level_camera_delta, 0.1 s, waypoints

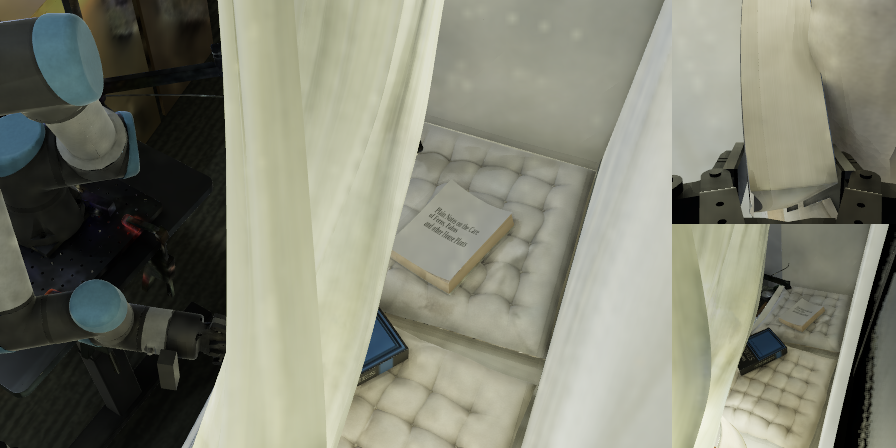R -117 1218 652, 99 10 -11, -10 99 1, 41. Camera 1299, 0 80 60, 100 0 0

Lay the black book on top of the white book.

R510453510500499501460
